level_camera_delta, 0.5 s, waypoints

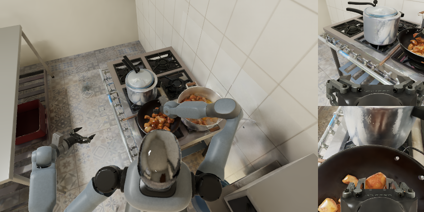R -1 1092 716, -31 81 49, 84 0 54, 45. L -427 971 473, 35 58 74, 90 1 -44, 103. Camera 1210, 2 82 57, 100 -2 0

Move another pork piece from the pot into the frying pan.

R462526493501492501493
